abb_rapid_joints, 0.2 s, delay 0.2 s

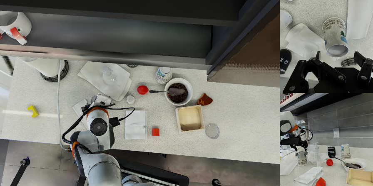R joints 31 -13 11 -162 18 178 -14, 384 295 129, 38 29 -88, -60 80 0, 88. Camera 232 20 1462, 19 5 -98, 27 -96 0
MoveAbsJ [30.8,-13.1,10.8,-161.5,18.2,177.9,-13.9], vmax, fine, tool0;
g_MoveTo 87.8;

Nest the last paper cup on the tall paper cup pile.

MoveAbsJ [33.6,-10.6,8.9,-162.1,20.4,181.0,-15.7], vmax, fine, tool0;
